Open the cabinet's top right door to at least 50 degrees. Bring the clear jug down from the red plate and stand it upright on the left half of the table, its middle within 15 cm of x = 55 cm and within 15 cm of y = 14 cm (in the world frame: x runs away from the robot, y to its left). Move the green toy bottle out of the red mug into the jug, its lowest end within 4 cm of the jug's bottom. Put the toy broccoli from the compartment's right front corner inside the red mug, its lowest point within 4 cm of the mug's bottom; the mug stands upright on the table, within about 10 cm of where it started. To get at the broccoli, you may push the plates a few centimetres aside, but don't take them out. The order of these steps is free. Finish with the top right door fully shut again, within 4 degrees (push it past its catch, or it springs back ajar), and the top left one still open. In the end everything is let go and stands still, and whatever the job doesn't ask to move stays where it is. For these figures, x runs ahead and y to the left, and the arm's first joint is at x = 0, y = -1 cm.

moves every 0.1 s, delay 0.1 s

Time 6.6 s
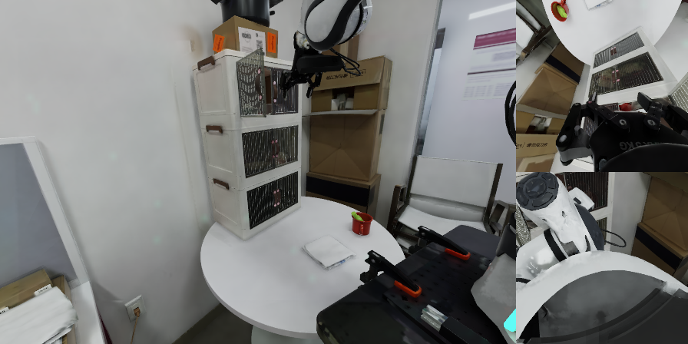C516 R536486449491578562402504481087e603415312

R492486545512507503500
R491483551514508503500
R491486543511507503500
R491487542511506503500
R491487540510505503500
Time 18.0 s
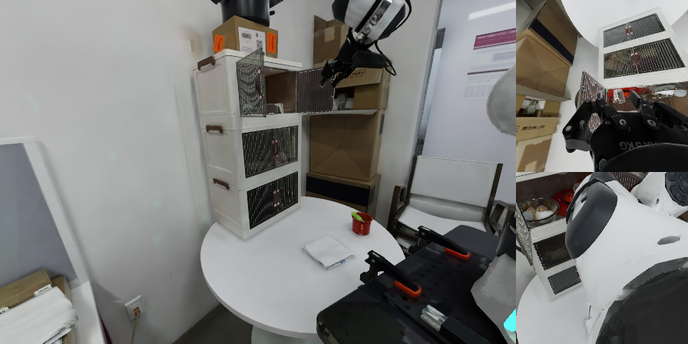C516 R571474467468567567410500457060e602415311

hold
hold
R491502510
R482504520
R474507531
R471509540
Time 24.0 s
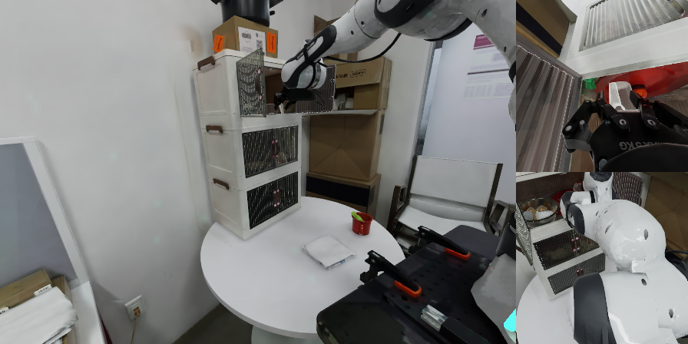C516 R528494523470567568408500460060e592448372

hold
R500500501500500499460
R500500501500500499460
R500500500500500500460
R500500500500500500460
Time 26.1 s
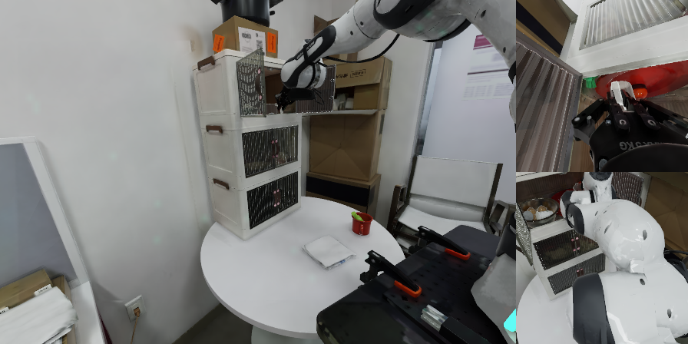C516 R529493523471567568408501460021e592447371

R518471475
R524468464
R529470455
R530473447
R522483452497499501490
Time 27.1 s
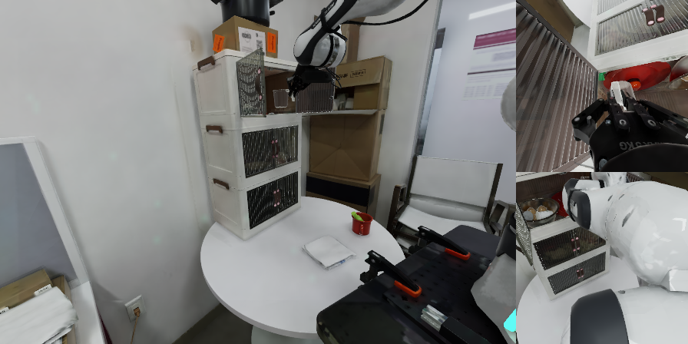C516 R544478506471567569408499462021e600428353

R530502437
R524503446500498498490
R522510447499497497490
R520517448499496497490
R521523447498495497490
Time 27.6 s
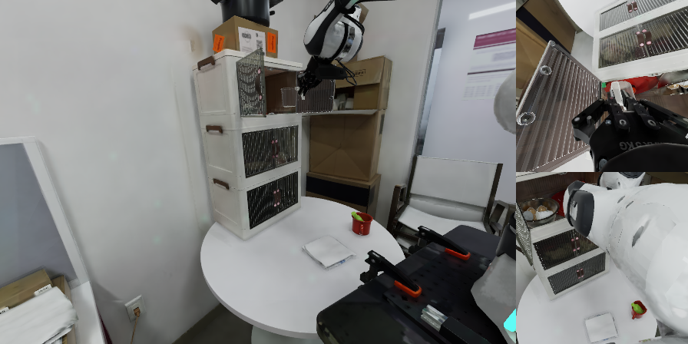C516 R552479491470568567409499460021e603421340

R518520455499496497490
R515526459498495497490
R511531461498493496490
R509539462497492496490
R508533468498493496490
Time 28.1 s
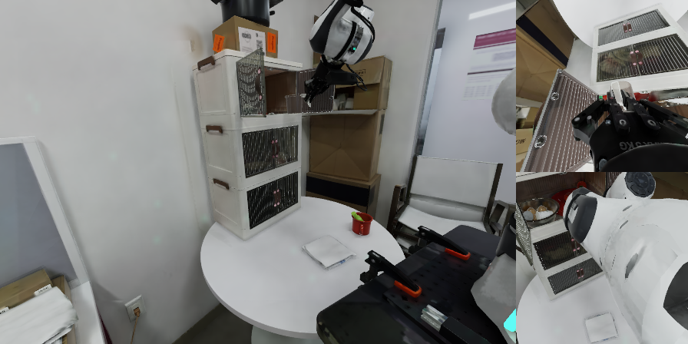C516 R556490480467572561412500453020e603418333

R506534469497493496490
R504536470497492496490
R503540469496491496490
R503534473497493496490
R502536474497493496490
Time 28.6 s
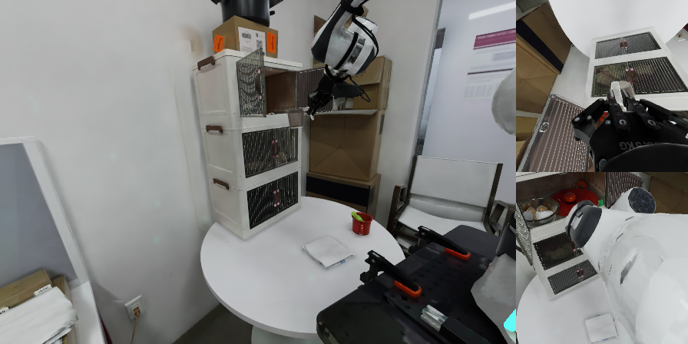C516 R557504473466577554416502445020e603418333

R500539475496492497490
R499545474496490497490
R499538478496492498490
R498539478497491498490
R497540477497491498490
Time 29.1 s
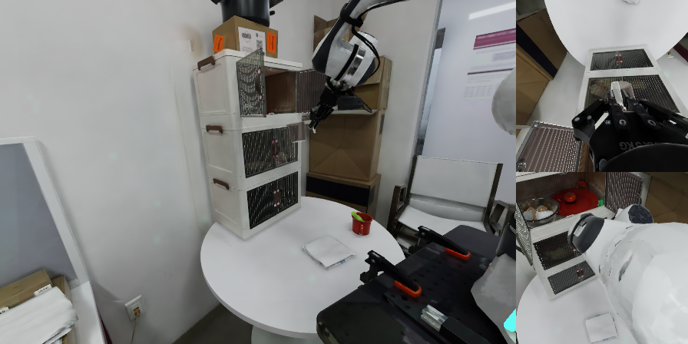C516 R557517467465581547422502438020e603419335

R496544475497489498490
R497537478497491498490
R497538478498490499490
R496539477498490499490
R495543474498488500490
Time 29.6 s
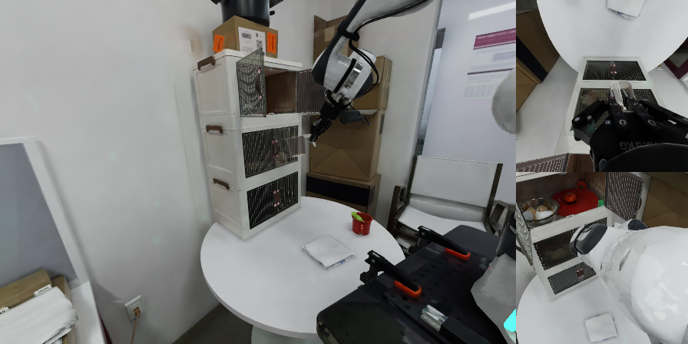C516 R555531461461584539430501429020e603421340

R496536477498490500490
R496536477499489500490
R495537477500488501490
R494541475500487502490
R496535478500489502490
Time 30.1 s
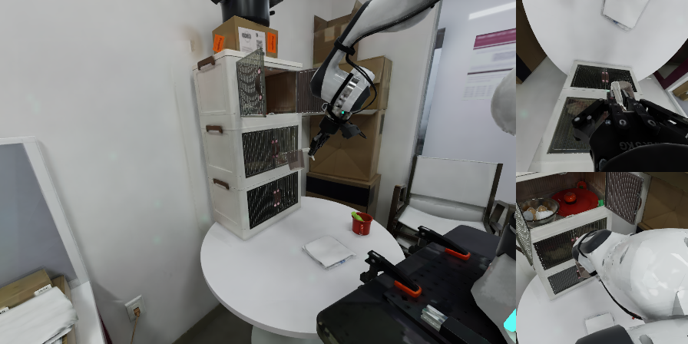C516 R552546454456584531441499419020e603424347

R495536478500489502490
R493537477500487503490
R490539475501485504490
R492532479501488503490
R490533479501487505490
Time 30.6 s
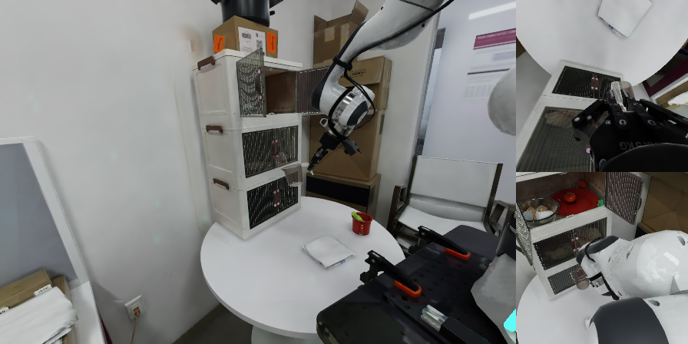C516 R549560447451584522455497411020e605429355

R488533480502486506490
R485536478502484507490
R488526484502488506490
R487527484502488507490
R484528483502486508490
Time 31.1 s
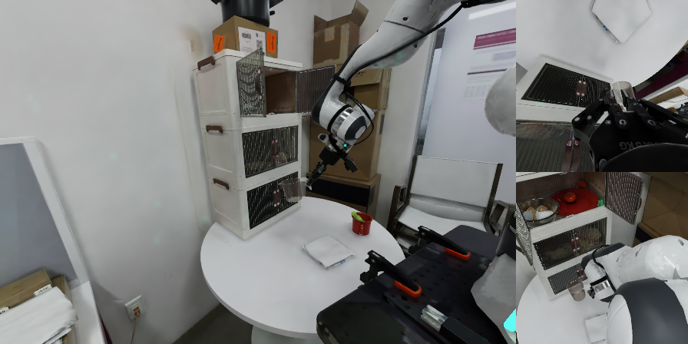C516 R546573441444582514471496405020e609436363

R482529481502485509490
R481533479503484510490
R481536479503483510490
R481534479503483510490
R480535480503483510490
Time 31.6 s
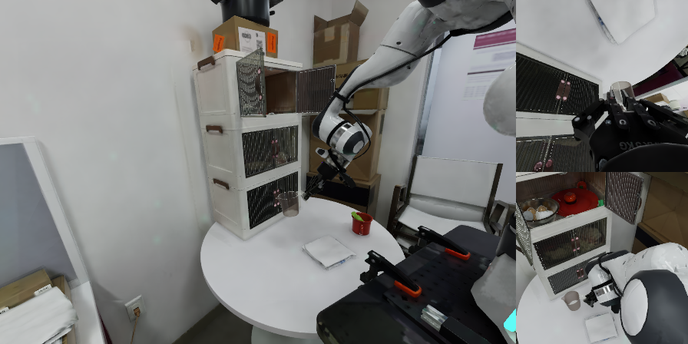C516 R540587434436576502491495400020e612446372

R480535479503482510490
R481533480503482509490
R484536481503483508490
R486538483503485508490
R487539484503486507490
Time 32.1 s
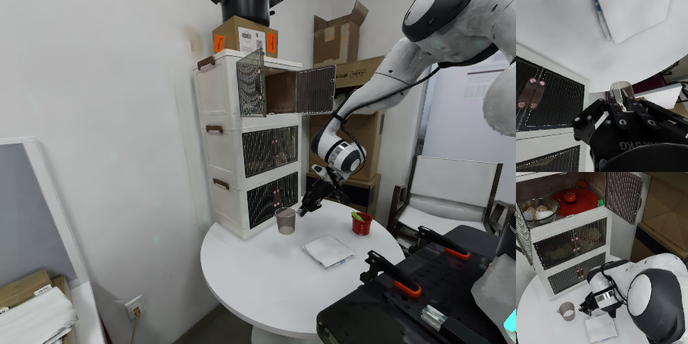C516 R534601427430571490512497401020e614460381

R489542487502489506490
R490544491502492504490
R491540494502494503490
R492535496502496503490
R493529497502497502490
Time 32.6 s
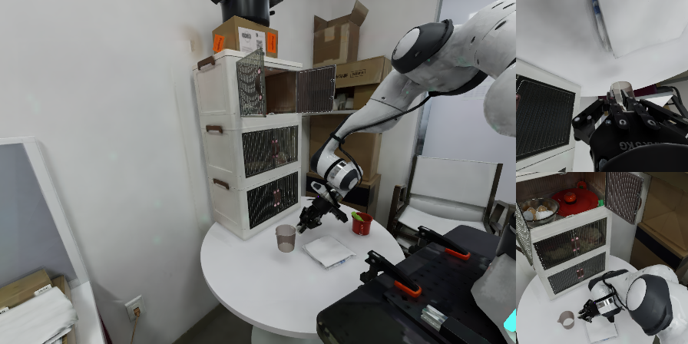C516 R532618424428568484520498402020e614475387

R495523498502498502490
R496518498502498501490e505521504
R496509499502498501490
R496506499
R496504499
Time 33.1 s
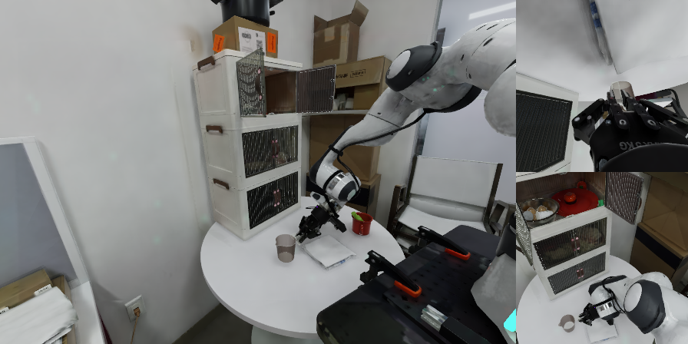C516 R532627424428567483523499403020e614484389

R497503499
R497501498
R497502498
R497503498
R498504498
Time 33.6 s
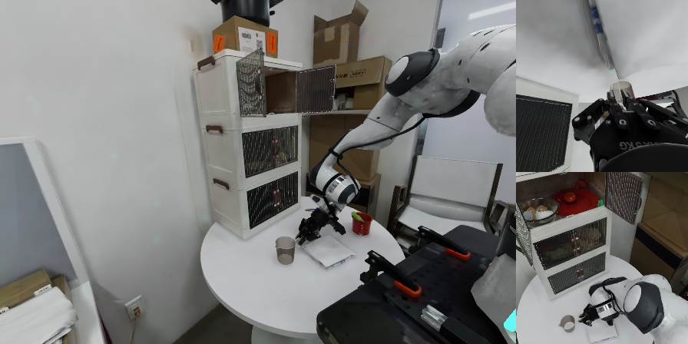C516 R532630424428567483522499402020e614487389

R498503497e509507500
R498500497e509505500
R497498497
R497497497
R496496497
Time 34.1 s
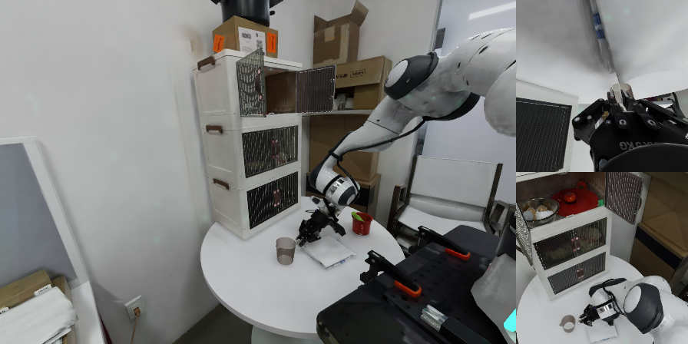C516 R532631424428568482523499403020e614489389

R496496497
R496496496
R498496496
R499495496
R501495497
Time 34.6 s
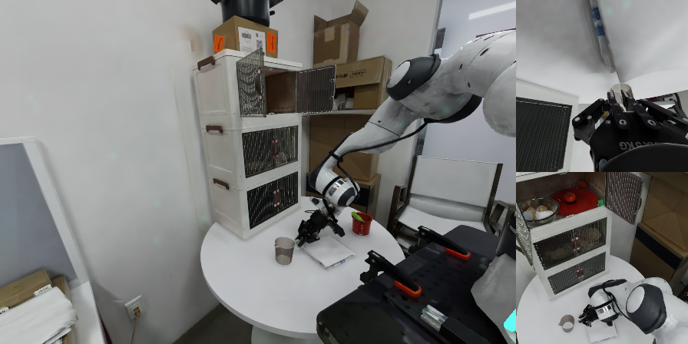C516 R531632424428567484522500402020e616490389

R501495498
R501496499
R501497499
R501497500
R501497500
R501497500
R501498499
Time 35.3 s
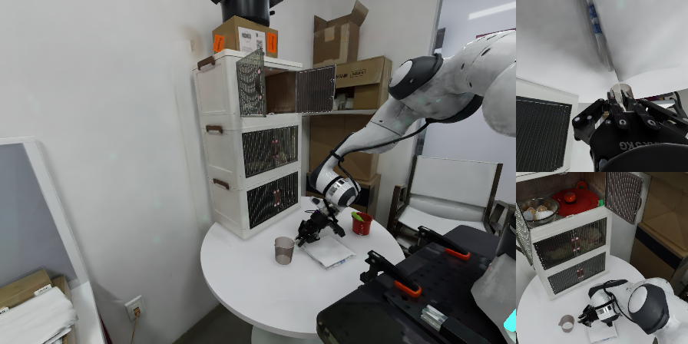C516 R531631424427567484522500402020e617489389

hold
hold
hold
hold
hold
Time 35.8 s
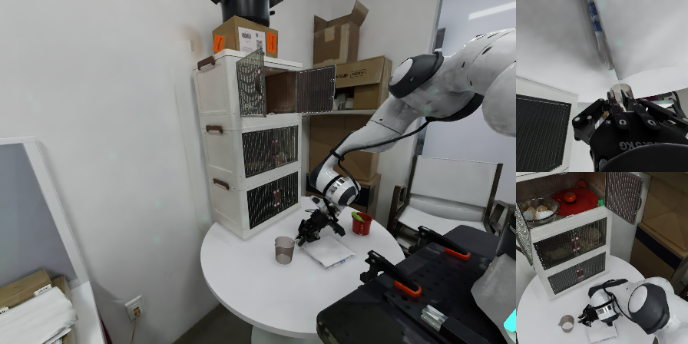C516 R531630423428567483522500403020e616488389

hold
R501503501501500497490
R501505501501500494490
R501506501502500492490
R500506500501500491490
R499505499501500492490
R500504499500501493490
R501504500500501494490
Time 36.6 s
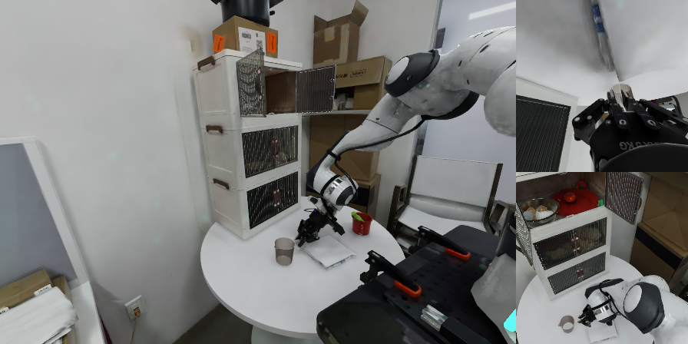C516 R531631423432572485524502403020e613487389

R502505500499502494490
R502506500499502495490
R503506500499502496490
R502505500499501497490
R501505499
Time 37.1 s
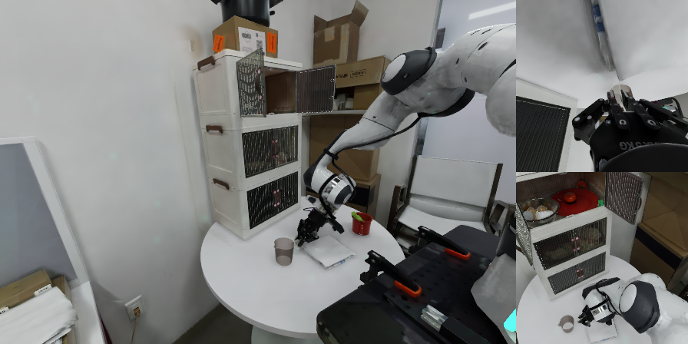C516 R531632424435574485523500403020e611486389

R500504499500501499530
R499503499500501500530
R498501499500500500530
R497500500500500501523
R496499502500501502512
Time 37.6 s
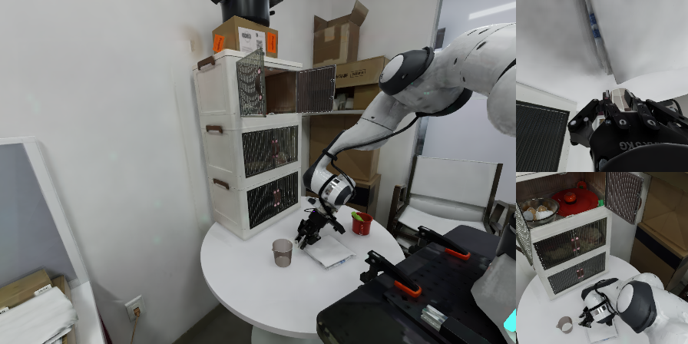C516 R532633423437576485523500403049e610485389

R497498503
R498498503
R498498503
R498498503
R498498503
R498498503
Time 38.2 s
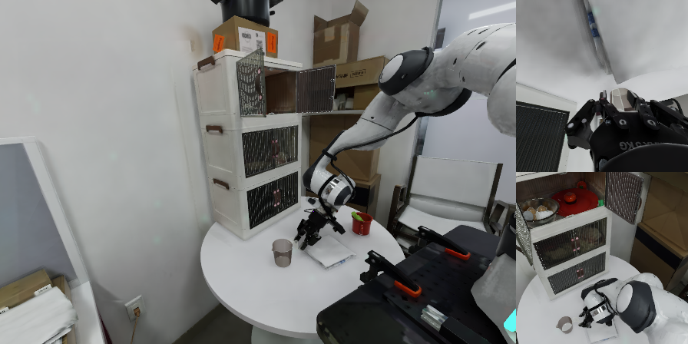C516 R532633423436576485522500403050e610485389

R498499502
R508490503
R517481504
R527472506500500499500
R534464506500499497500
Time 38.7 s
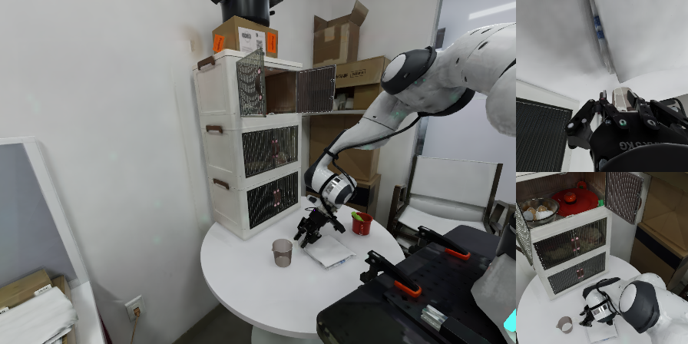C516 R534631426435575487520501402050e612483389

R544458508500500492500
R552456508500500487500
R554459508500501484500
R551462506499501483500
R548465505499501482500
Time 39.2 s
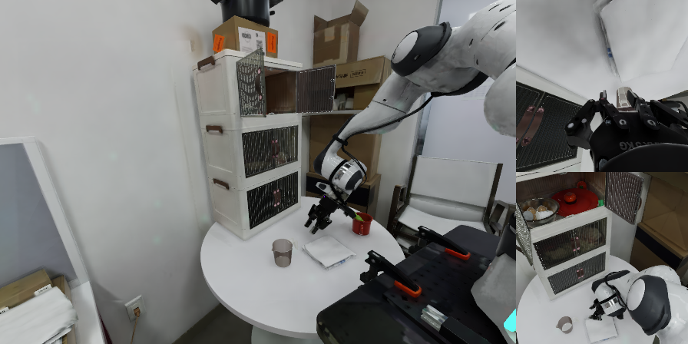C516 R550619435441580493516503401050e614471386

R535474500498500485500
R535477502498500485500
R537478504499500484500
R543477508499501483500
R536479506499501486500
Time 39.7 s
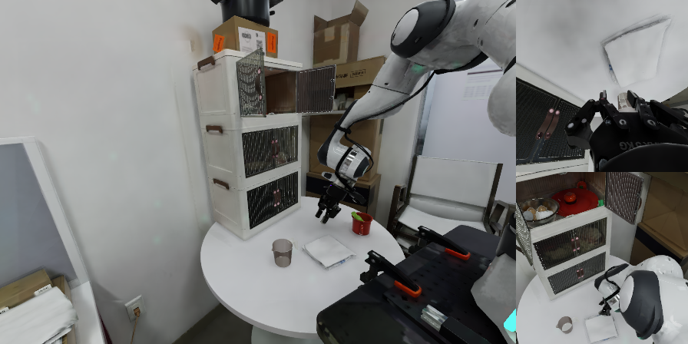C516 R562612440453588496513502401050e610460382

R537478507499501486500
R539479508499502485500
R545480511499502483500
R536482508499502486500
R536483510499502486500
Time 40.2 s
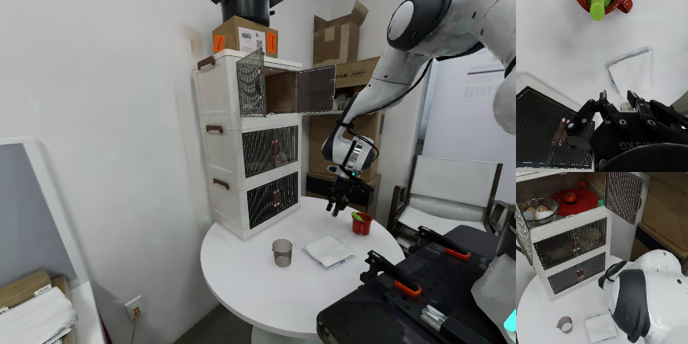C516 R576608445466594498509501400050e606456379

R538485512499502485500
R544486516499503483500
R535487514499502486500
R534488516499502486500
R533489517499502487500
